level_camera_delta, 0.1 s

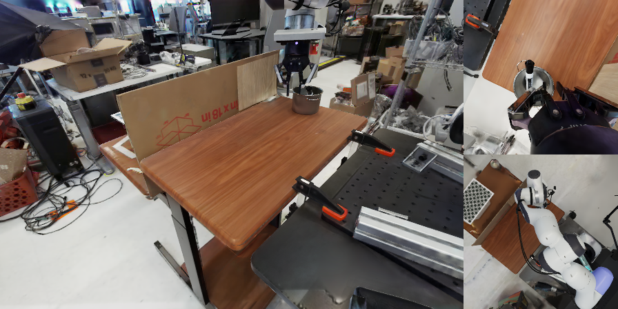R 193 268 737, -4 97 -25, -95 4 30, 31. Camera 326, -3 57 82, 100 5 0

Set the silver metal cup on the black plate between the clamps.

R495502497500501504469
